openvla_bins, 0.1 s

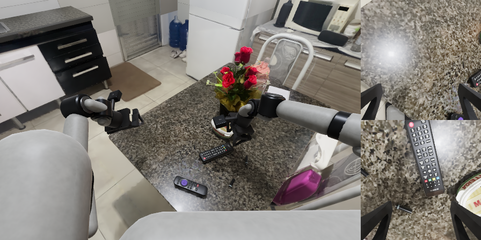R 211 70 725, -18 69 70, -15 -72 68, 69. L -189 18 695, 35 20 91, 92 -23 -31, 89. Base. Camera 701, 1 -69 -72

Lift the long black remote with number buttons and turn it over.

124 131 135 129 123 123 196 129 129 129 129 132 123 252 128 128 128
